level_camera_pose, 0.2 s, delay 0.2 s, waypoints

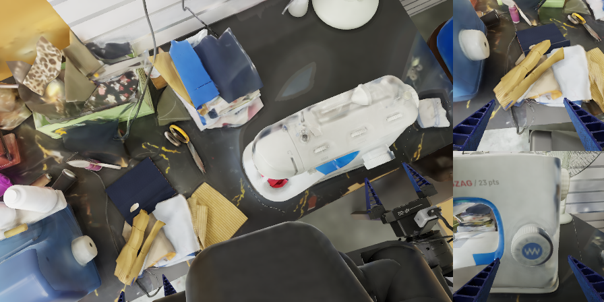R 396 832 99, -37 5 93, 93 0 37, 102. L -200 862 -171, -29 63 72, 93 0 37, 103. Camera 974, 0 98 18, 100 0 0
R599708275463505593593500537102 L450715207471563572593500537103

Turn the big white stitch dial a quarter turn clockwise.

R596708281463504593593500537084 L450716207471563572593500537103
